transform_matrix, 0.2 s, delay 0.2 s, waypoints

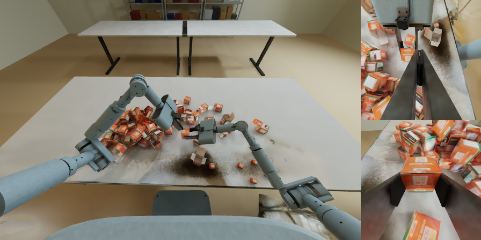R 530 -42 90, 17 82 -54, 98 -20 -1, 48. L 502 7 205, -12 -49 -86, -97 24 0, 0. Base. Camera 170 2 717, 60 0 -80, 0 -100 -1
right matrix: 0.117 0.979 0.168 0.530 0.531 -0.204 0.823 -0.042 0.840 -0.007 -0.543 0.090; gripper: 0.048
left matrix: -0.203 -0.972 -0.118 0.502 -0.840 0.235 -0.490 0.007 0.504 0.000 -0.864 0.205; gripper: 0.000
base: 0.000 0.000 0.000

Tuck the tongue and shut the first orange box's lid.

right matrix: 0.076 0.989 0.128 0.570 0.516 -0.149 0.844 -0.002 0.853 0.002 -0.521 0.070; gripper: 0.044
left matrix: -0.195 -0.974 -0.117 0.483 -0.837 0.227 -0.498 0.077 0.512 0.001 -0.859 0.235
base: 0.000 0.000 0.002
